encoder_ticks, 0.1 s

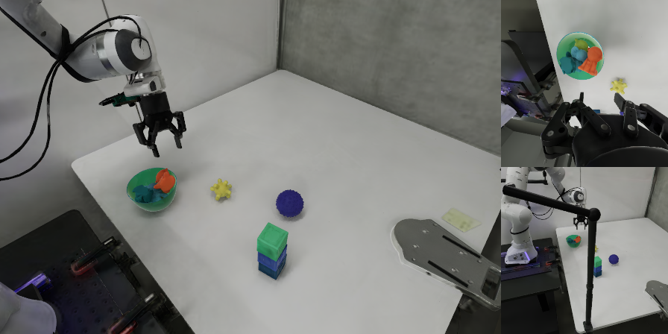R joints 44 27 -14 -119 -9 127 127, 465 205 196, -13 -36 -92, 99 -2 -14, 70. Camera 193 -396 705, 52 51 -68, 70 -71 0
2545,2355,1884,694,1942,3491,3496,70

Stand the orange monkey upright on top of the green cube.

2583,2416,1876,770,1956,3433,3623,70
